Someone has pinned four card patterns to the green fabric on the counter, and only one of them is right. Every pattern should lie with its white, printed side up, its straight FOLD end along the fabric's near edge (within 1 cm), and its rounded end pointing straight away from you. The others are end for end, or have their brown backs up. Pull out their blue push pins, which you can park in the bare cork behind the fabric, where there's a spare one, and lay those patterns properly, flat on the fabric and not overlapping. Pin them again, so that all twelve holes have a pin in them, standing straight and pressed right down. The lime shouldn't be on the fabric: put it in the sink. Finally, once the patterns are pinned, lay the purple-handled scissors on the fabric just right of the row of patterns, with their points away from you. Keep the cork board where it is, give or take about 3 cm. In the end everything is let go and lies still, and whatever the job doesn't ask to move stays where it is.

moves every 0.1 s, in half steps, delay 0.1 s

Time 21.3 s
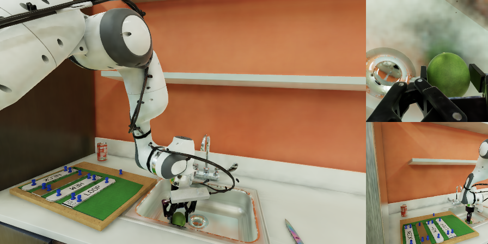C509 R503631410500600499405500467061e458477353

R506492498500500500513
R507490499502500499505
R507490499
R504490502
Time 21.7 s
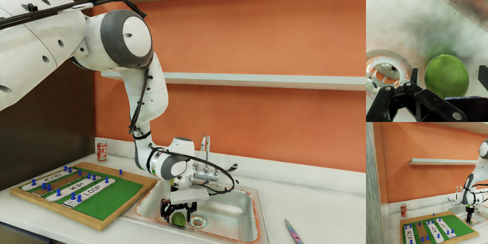C509 R503631410500600499405500467078e458477353

R501490502
R501492502
R500494500
R499496498
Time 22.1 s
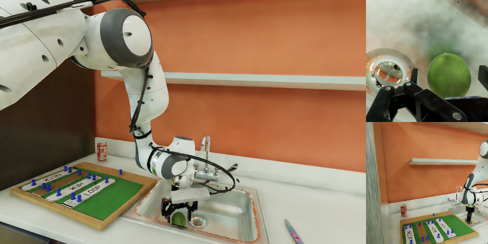C509 R504630410500600500405500467078e459477352

R498500497
R496480495
R496460495
R498416497
